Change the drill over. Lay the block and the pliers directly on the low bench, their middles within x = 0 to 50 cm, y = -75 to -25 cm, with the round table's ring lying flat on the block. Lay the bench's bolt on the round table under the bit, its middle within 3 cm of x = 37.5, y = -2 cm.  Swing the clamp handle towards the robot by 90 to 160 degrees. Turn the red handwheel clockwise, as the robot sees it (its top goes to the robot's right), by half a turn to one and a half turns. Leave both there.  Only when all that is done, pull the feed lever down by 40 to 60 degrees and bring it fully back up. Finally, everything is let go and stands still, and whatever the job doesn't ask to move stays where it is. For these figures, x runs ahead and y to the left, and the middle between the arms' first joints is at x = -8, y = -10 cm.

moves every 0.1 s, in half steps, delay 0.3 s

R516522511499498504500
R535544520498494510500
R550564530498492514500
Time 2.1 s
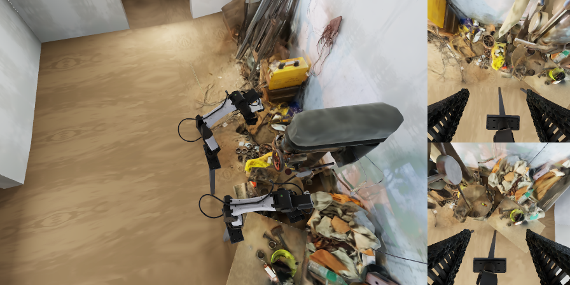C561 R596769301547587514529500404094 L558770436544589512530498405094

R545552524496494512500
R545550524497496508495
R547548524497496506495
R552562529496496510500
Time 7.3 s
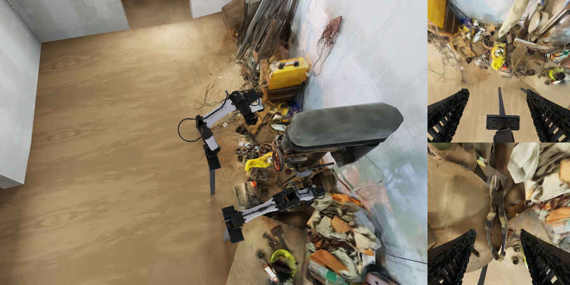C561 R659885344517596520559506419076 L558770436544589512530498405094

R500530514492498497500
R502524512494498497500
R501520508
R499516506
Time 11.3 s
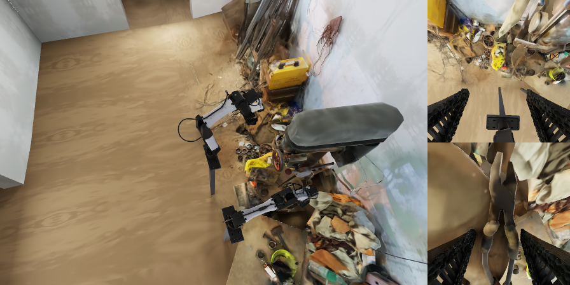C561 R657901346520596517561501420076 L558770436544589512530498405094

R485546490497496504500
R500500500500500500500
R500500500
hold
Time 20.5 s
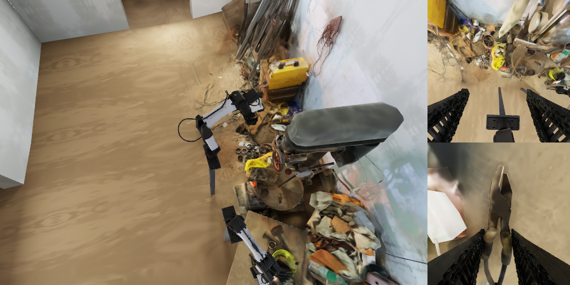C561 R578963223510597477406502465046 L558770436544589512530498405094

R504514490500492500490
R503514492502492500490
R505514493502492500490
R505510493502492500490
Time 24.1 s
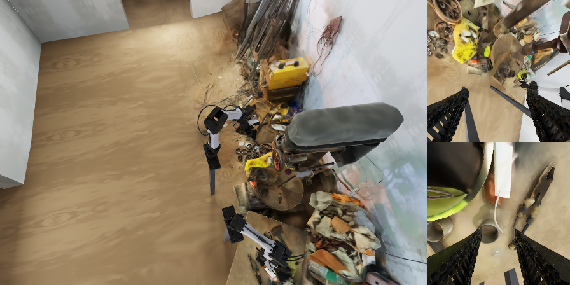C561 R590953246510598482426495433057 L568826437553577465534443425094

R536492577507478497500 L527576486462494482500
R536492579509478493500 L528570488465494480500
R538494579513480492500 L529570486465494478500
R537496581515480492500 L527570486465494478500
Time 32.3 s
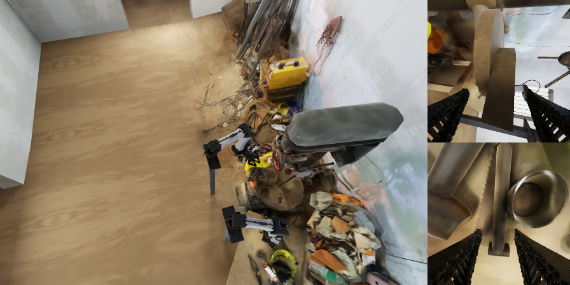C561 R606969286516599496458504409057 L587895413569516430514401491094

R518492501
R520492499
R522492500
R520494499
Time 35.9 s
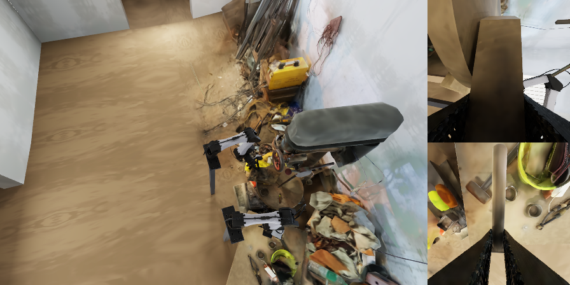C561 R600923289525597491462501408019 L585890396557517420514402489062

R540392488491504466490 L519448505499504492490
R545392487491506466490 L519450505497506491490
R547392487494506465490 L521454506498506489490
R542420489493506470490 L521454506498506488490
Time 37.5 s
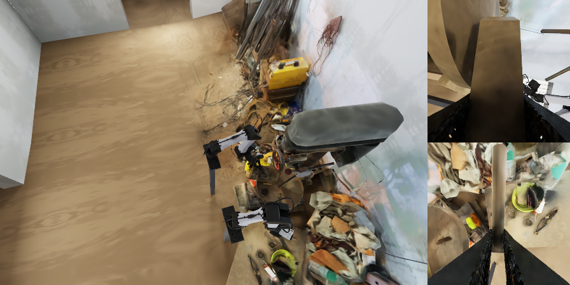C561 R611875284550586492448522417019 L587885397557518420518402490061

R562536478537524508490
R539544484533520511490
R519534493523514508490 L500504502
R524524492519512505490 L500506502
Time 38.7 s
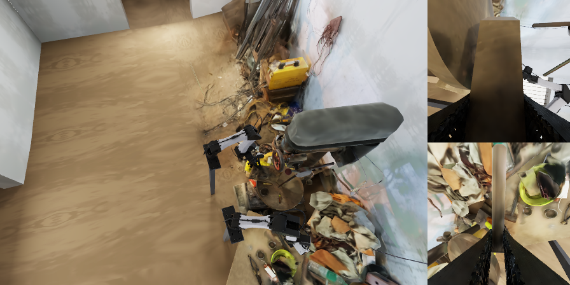C561 R630880274541591507425538446019 L587883397556516419512401489061

R519514493505504495490 L500506502
R515512494503502494490 L498506500
R515512494 L498506500
R515512494 L496506499
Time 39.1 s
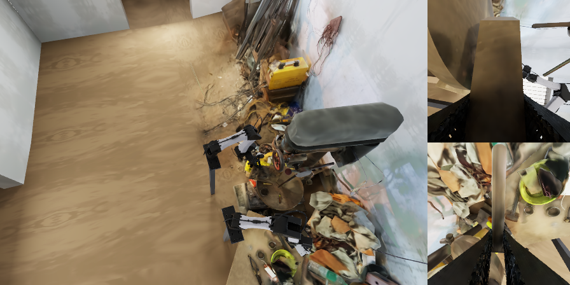C561 R632881273540591509423539450019 L587883397556516419512401489061

R515510494 L498506500
R515508494501500494490 L496506499
R519498493499500492490 L498506500
R521492493499500492490 L498506500
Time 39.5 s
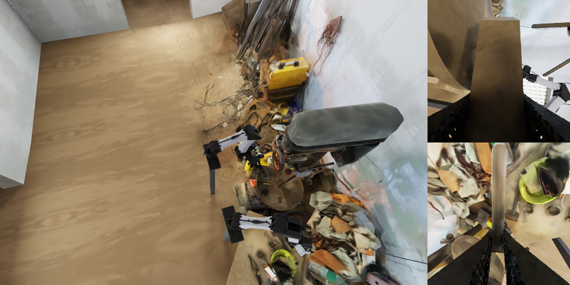C561 R632883274539591510422539450019 L587883397556516419512401489061

R519490495499500492490 L498506500
R511494498 L498504500
hold
hold
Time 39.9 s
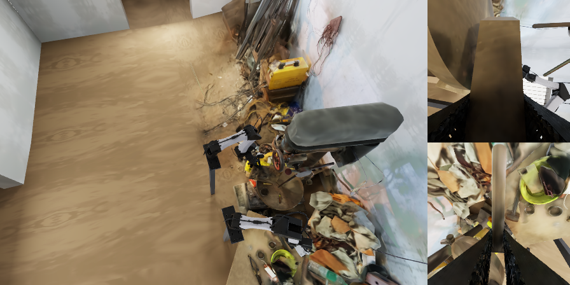C561 R634883273542590510423541451019 L587883397556516419512401489061

R496502501
R496502499
R496502499
R496502501
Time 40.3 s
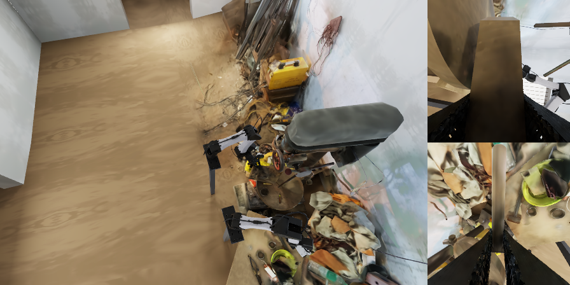C561 R634883272543590510424542451019 L587883397556516419513401489061

R496502501
R496502501
R496502501
R496502501
R498502502
R496502501
hold
R498502502
hold
L478498500501498504490
L457498501503494507490
L439494502505492509490
L432484505507492507490
L438470510508494499490
L443458513507494495490
L444440509505496493490
L441430501501498492490
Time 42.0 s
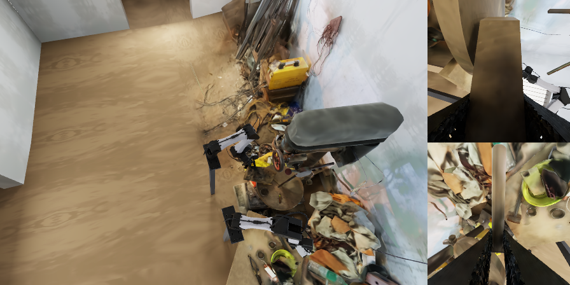C561 R634883272543590510424542451019 L574885396559523422525404491061

L458410485499506492490
L476398472496512489490
L512394453498522488490
L533402434500528488490
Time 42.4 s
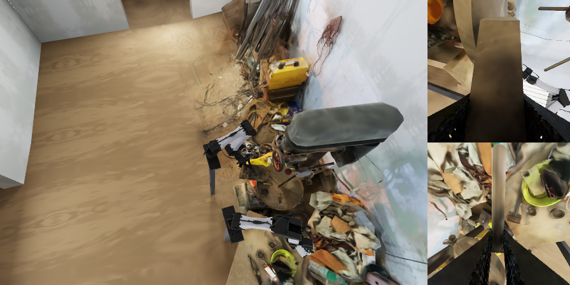C561 R634883272543590510424542451019 L564878398562527427530405491061

L538428415504530490490
L533454410505528495490
L527474421504520499490
L530488426509514497490
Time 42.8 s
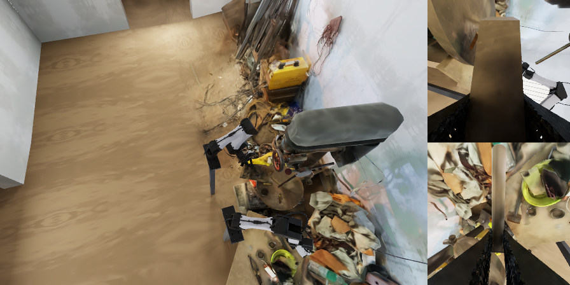C561 R634883272543590510424542451019 L569865389555525420521403484061

L540492429511512492490
L547492425514512488490
L541486448510508487490
L535490447510506487490
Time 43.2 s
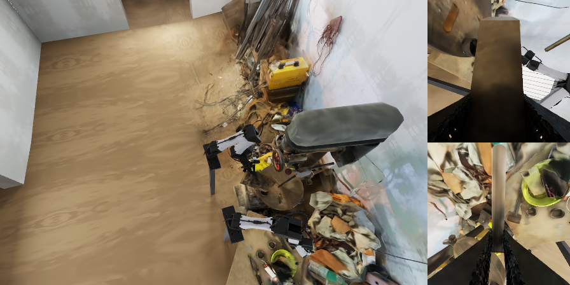C561 R634883272543590510424542451019 L570866375543529415522405478061

L534494441510506487490
L540498428512506486490
L539492437508506485490
L530498438506504489490
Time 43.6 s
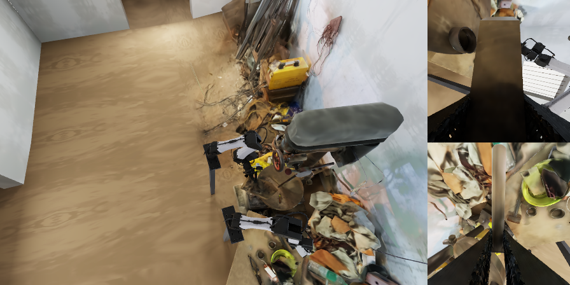C561 R634883272543590510424542451019 L571868365537534413520406472061

L528506438506502491490
L534516427508500491490
L532512440506498491490
L522520441507498495490
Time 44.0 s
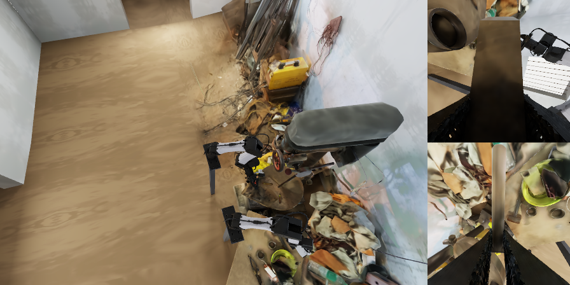C561 R634883272543590510424542451019 L572870353531537412517407467061

L522526441507496497490
L528532430507494495490
L532518442505492493490
L530518442503490492490
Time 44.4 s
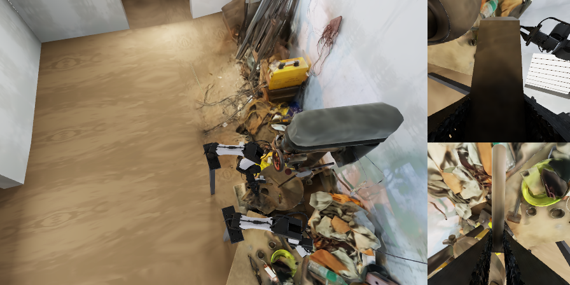C561 R634883273543590510424542451019 L572875343526541412518409463061

L532522440503488492490
L536532429504486490490
L536518441502486488490
L532518442500486490490
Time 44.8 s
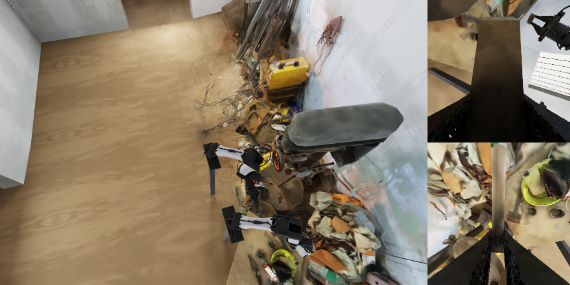C561 R634883273543590510424542451019 L570883334522546414521412458061

L536522443500482490490
L543532434500478488490
L544516444498480486490
L541518448498478486490
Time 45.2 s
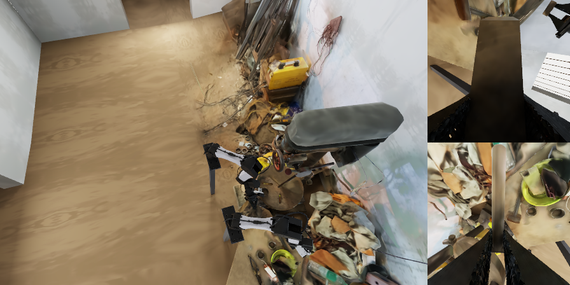C561 R634883273543590510424542451019 L568892325520550416525414455061

L545524449496476485490
L550534441497472483490
L551518450495474483490
L550520457495474483490
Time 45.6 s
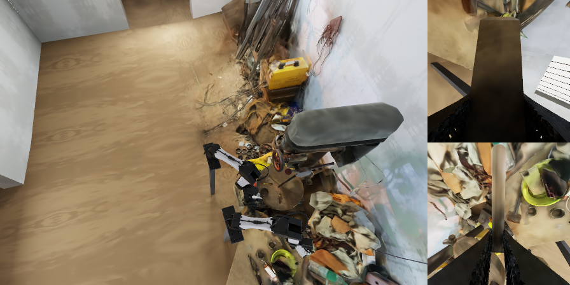C561 R634883273543590510424542451019 L566902318521554419529417452061

L555524460491470480490
L562536455491466478490
L559516463491470478490
L563516472491470478490
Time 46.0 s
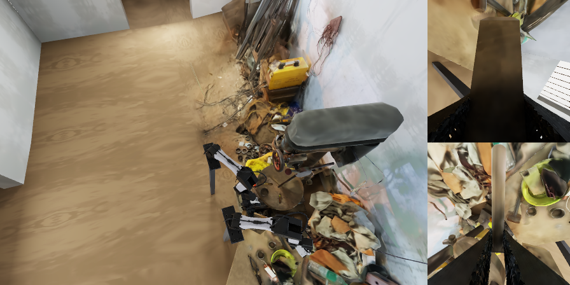C561 R634883273543590510424542451019 L565913314524557422534419451061

L573518477490470476490
L585528477490468472490
L578504482490470474490
L577496490494472475490
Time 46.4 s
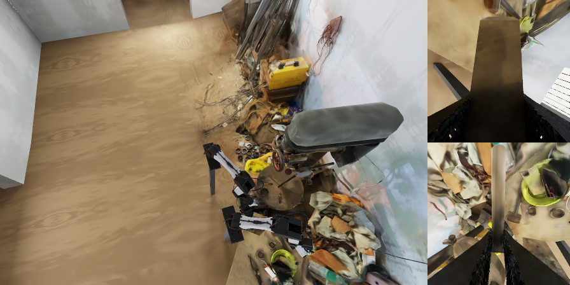C561 R634883273543590510424542451019 L565925312528559424538421452061

L580488493494476475490
L589486488492476472490
L589482488493478470490
L588476494495478471490
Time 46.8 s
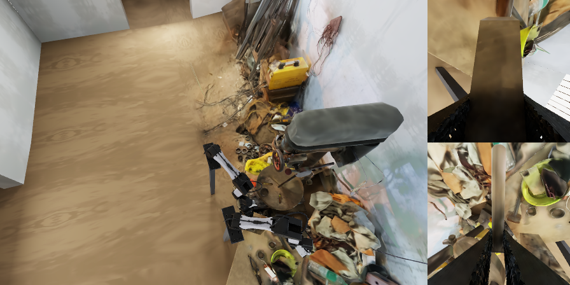C561 R634883273543590510424542451019 L566935313532561428540422452061

L587472498495478471490
L585468498497480471490
L584464493495482469490
L584462491495484469490
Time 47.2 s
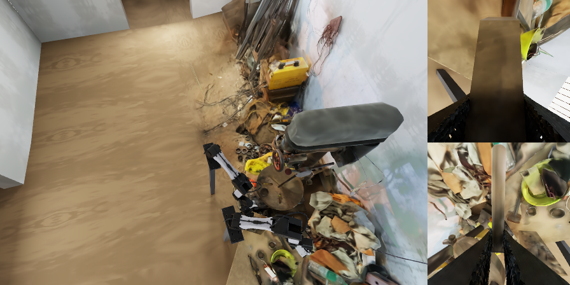C561 R634883273543590510424542451019 L569940314533562429542423452061

L584462491495484469490
L582466495497484469490
L574464494497484471490
L568464493497486471490
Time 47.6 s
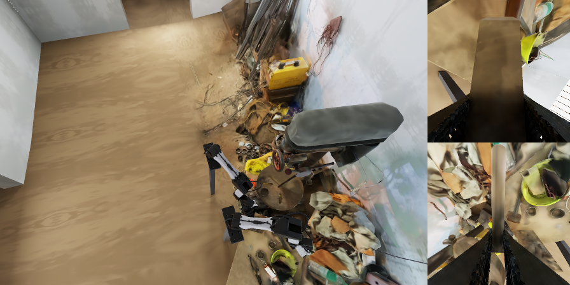C561 R634883273543590510424542451019 L571941315534562430542423452061

L564464492497486471490
L564464492497486471490
L564462492496486473490
L562462492496484473490
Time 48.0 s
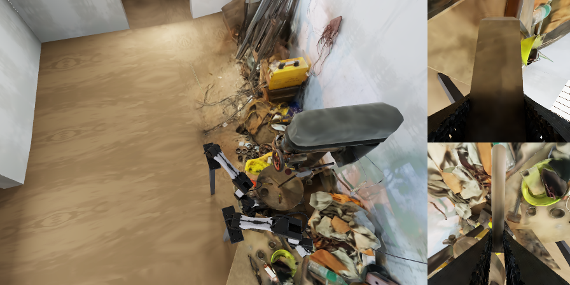C561 R634883273543590510424542451019 L573941315535562430541423452061

L562462492496484475490
L554464491496486477490
L544466493495490481490
L532472493494492485490
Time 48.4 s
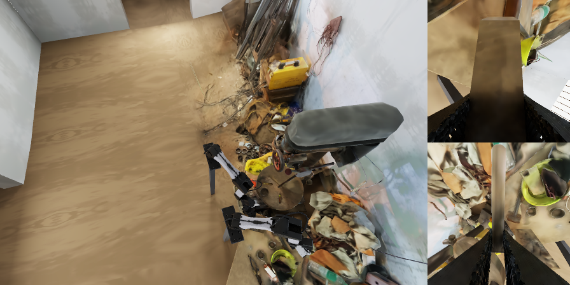C561 R634883273543590510424542451019 L575941315538561431540422452061

L519476493494496489490
L514480490495498491490
L508480489495500493490
L508482489495500495490
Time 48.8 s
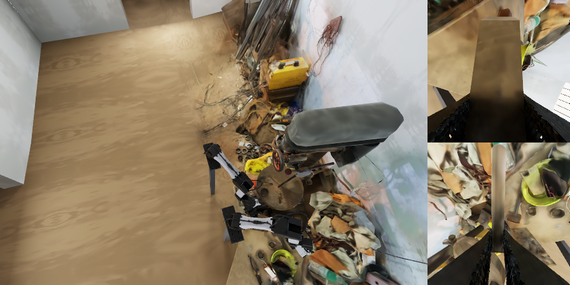C561 R634883273543590510424542451019 L579940316545559433537420454061

L506482487495502495490
L506482487493502495490
L506490487493502495490
L508498489493502495490
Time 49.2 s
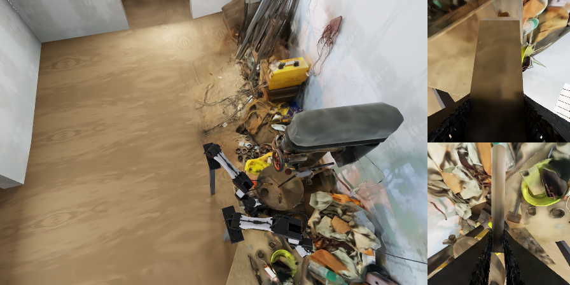C561 R634883273543590510424542451019 L579939316545559433537419454061

L508506489495500495490
L501518496
L486540512502500502535
L475558526507500507535
L469570531518500515528
L454600545530500527500
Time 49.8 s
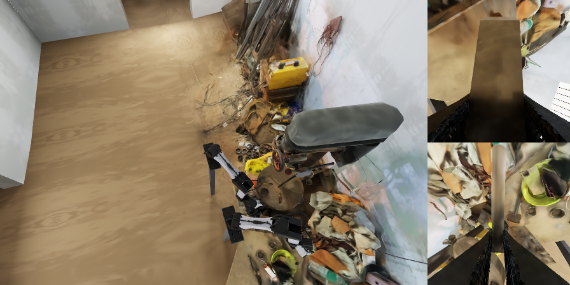C561 R634883273543590510424542451019 L583937312548554431533416457065

L442624557543500537500
L441624561541498537500
L439616565539498535500
L434626572544496540500
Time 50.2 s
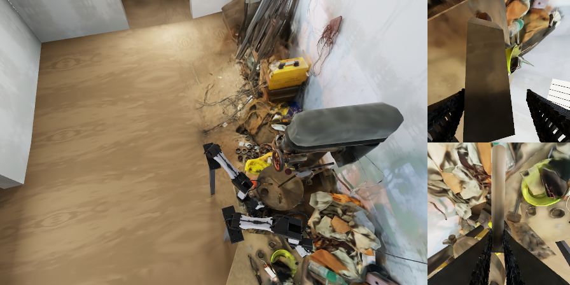C561 R634883273543590510424542451019 L586935309549550429529413459094

L431628574542496539500
L424636581544496544500
L414644591545496546500
L408650594547498548500
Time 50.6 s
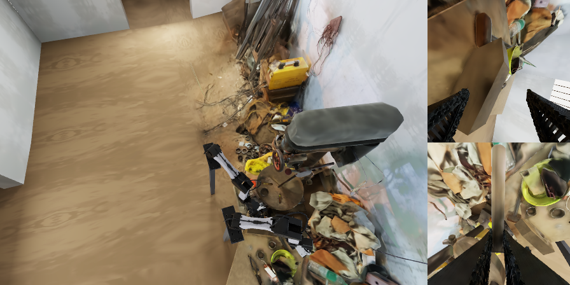C561 R634883273543590510424542451019 L589934307551549429527413459094

L408650594547498548500
L408650594547498548500
L408644590545498546500
L413634585542498543500
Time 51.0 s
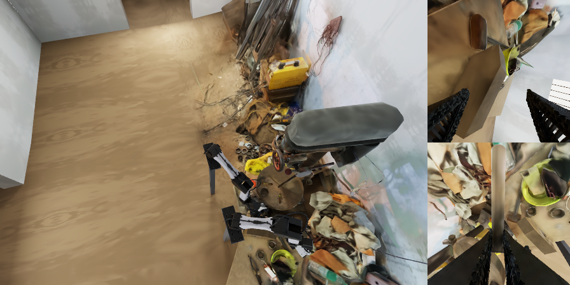C561 R634883273543590510424542451019 L590934306551549429527413459094

L423616575536498538500
L437596565535498534500
L453576553533498532500
L460564546532500528500
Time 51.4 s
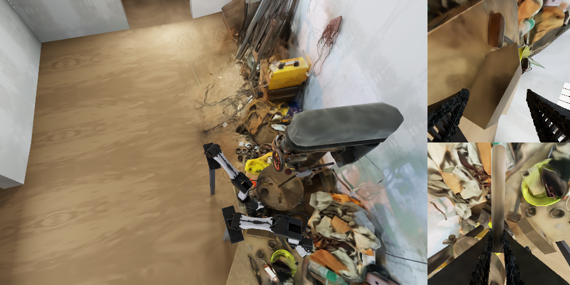C561 R634883273542590510424542451019 L583945314546561435535420451094

L460560548530500527500
L460556546528500525500
L460552544528500525500
L466544537525502522500
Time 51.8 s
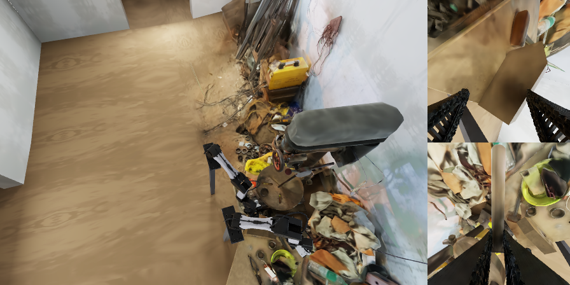C561 R634883273542590510424542451019 L579951318541569441541428444094

L470538534521502520500
L468516535517502517500
L465496541518500515500
L466454545514500512500
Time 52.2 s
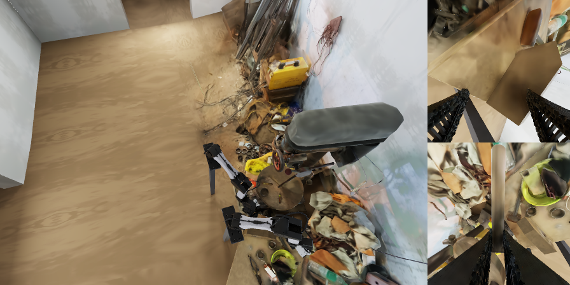C561 R634883273542590510424542451019 L577954320539574444544432441094

L494402525505500505500
L533394487495500495500
L555416460489500490500
L547452461491502492500
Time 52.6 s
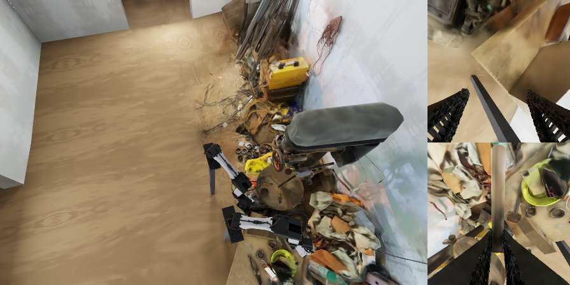C561 R634883273542590510424542451019 L563955334529584454551445434094

L519478481
L512488488
L510488489503502505500
L510488489503502505500
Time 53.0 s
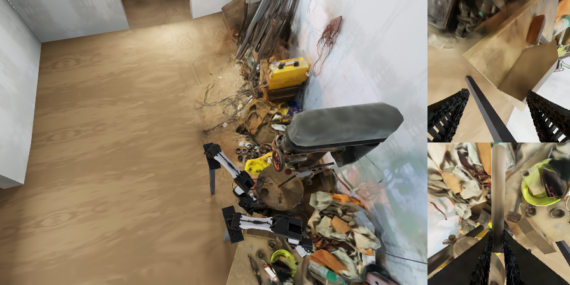C561 R634883273542590510424542451019 L568946331535579449547438437094

L508490491503502505500
L500498498505502507500
L493508505505502507500
L488514510505500507500
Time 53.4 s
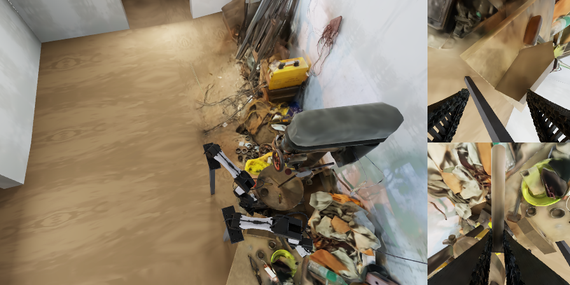C561 R634883273542590510423542451019 L571944329536578449547437437094

L489510506
L494506501
L496504499
hold
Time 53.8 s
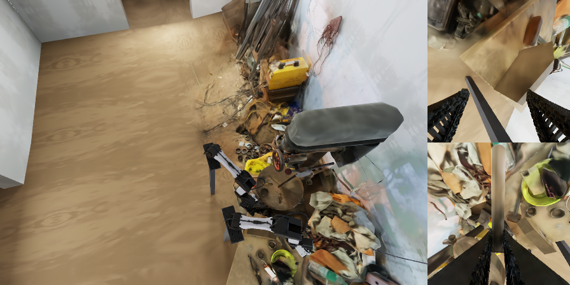C561 R634883273542590510423542451019 L570944329534580451548440436094

hold
hold
hold
L496502501
L496504501
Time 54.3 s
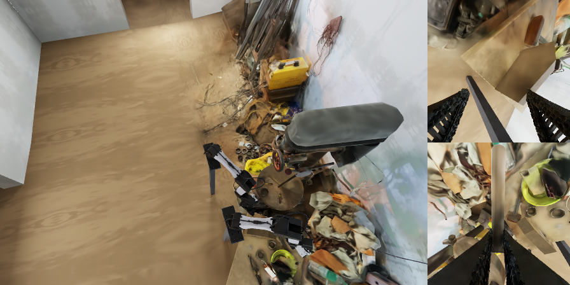C561 R634883273542590510423542451019 L570944329534580451548440436094

L496504501
L496502501
L495504503
L497504504
L497502504
L469492505505506505495
L440480506513512508495
L422466508518516511500
L449458488513516506500
L477436482511518498493
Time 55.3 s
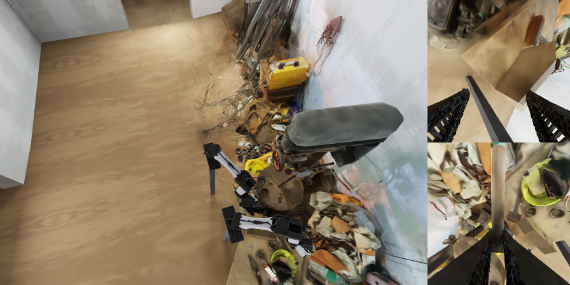C561 R634883273542590510423542451019 L567945332531582453549444434090

L487420492513522496493
L472410510517526497500
L476434508515524496500
L483436516513526494494
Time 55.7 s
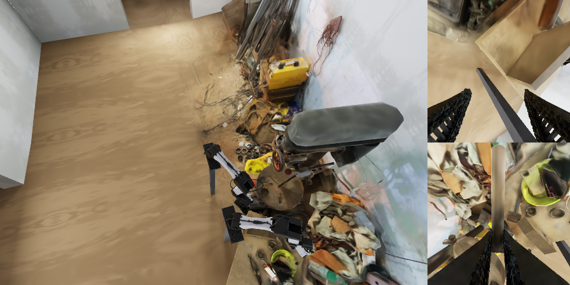C561 R634883273542590510423542451019 L557939332523587456546450427084

L487432528513528494494
L492414539513530492500
L500428526510526491500
L516432527506524489495
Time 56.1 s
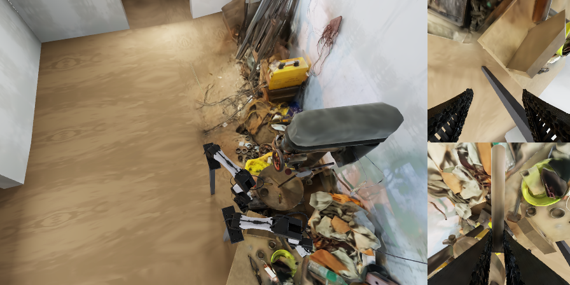C561 R634883273542590510423542451019 L552929335519589459538455419078

L518432537506526487495
L521420548505528485500
L521434536502524486500
L530436529499524484495
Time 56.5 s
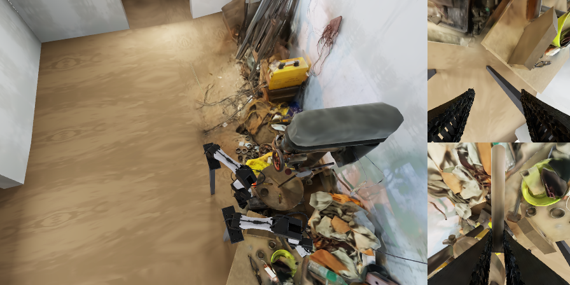C561 R634883273542590510423542451019 L552919341518590461528457414074

L533434532497526481495
L542420539496528477500
L536432530495524479500
R486498526500500498490 L538434528496526475495
